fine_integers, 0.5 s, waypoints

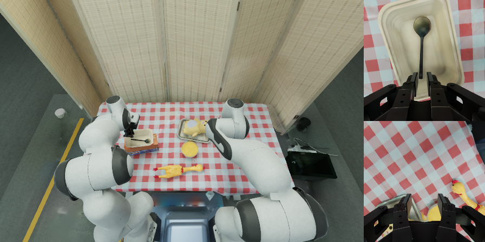R 429 -199 258, 0 0 -100, -86 51 0, 42. L 489 353 178, -3 -6 -100, -100 6 3, 16. Camera -83 10 1198, 56 2 -83, 4 -100 0
42934,-19906,25757,15462,-27311,19,4214,48884,35293,17824,21087,-22442,350,1556

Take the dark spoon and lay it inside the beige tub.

42923,-19918,25757,15435,-27321,4,4237,48544,35125,25535,21031,-22589,687,1562
